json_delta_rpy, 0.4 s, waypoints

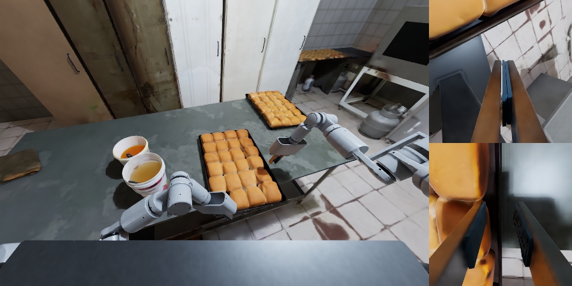R 575 -340 88, 7 22 -97, 20 -96 -20, 25. L 274 -66 98, -5 -53 -85, -20 -82 53, 0. Base. Camera 60 0 752, 71 0 -71, 0 -100 0

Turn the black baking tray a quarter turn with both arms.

{"right": {"position": {"x": 3.6, "y": 1.4, "z": -8.9}, "rotation": {"roll": 0.0, "pitch": -0.2, "yaw": 0.0}, "grip": 0.25}, "left": {"position": {"x": 0.8, "y": -3.4, "z": -17.1}, "rotation": {"roll": -0.3, "pitch": -0.1, "yaw": -0.1}}, "base": {"forward": 0.2, "left": 0.1, "turn_left": 0.0}}
